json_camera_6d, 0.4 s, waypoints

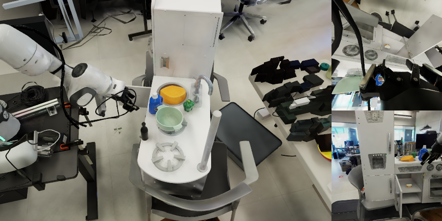R -148 -36 1203, 53 34 78, -34 -75 57, 75. Camera 1190, 1 -62 -78
{"arm": {"position": [-0.148, -0.036, 1.203], "rotation": [-0.777, 0.565, 0.279, -0.342, -0.750, 0.567], "gripper": 0.075}}

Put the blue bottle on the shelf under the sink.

{"arm": {"position": [-0.109, -0.062, 1.060], "rotation": [-0.595, 0.669, 0.446, -0.384, -0.724, 0.574], "gripper": 0.075}}
